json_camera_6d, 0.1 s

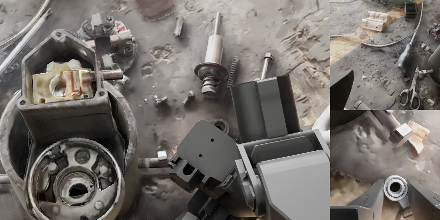R 53 91 1020, -33 11 94, 59 -75 29, 21. L -322 62 757, 12 -47 87, 99 15 -6, 85. Camera 1005, 0 -34 -94
{"right": {"position": [0.053, 0.091, 1.020], "rotation": [-0.735, -0.654, -0.180, 0.594, -0.748, 0.294], "gripper": 0.021}, "left": {"position": [-0.322, 0.062, 0.757], "rotation": [0.099, -0.868, -0.487, 0.988, 0.145, -0.058], "gripper": 0.085}}

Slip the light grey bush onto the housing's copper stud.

{"right": {"position": [0.051, 0.092, 1.019], "rotation": [-0.623, -0.770, -0.138, 0.730, -0.635, 0.253], "gripper": 0.017}, "left": {"position": [-0.322, 0.062, 0.757], "rotation": [0.099, -0.868, -0.487, 0.988, 0.145, -0.058], "gripper": 0.086}}
